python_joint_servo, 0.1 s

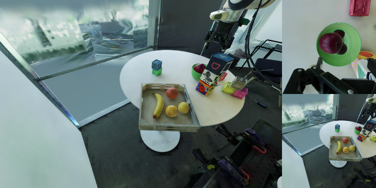R joints -52 29 31 -93 -15 117 -99, 607 -298 205, 0 -1 -100, -99 10 0, 88. Camera 315 438 493, 58 -39 -72, -55 -83 0
arm.servo_j([-0.901, 0.511, 0.540, -1.615, -0.266, 2.050, -1.730])
arm.gripper.move(0.088)

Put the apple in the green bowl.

arm.servo_j([-0.909, 0.522, 0.552, -1.601, -0.262, 2.034, -1.736])
